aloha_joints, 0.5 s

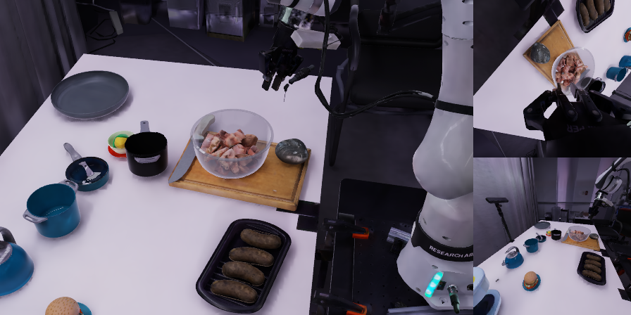R joints -42 17 -11 -118 32 127 -29, 397 -415 226, 26 25 -93, 66 66 36, 30. Camera 260 712 970, 15 -74 -66, -98 -20 0
[-0.741, 0.298, -0.200, -2.057, 0.557, 2.221, -0.512, 0.34]

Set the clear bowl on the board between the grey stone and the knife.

[-0.738, 0.290, -0.201, -2.064, 0.557, 2.221, -0.512, 0.34]
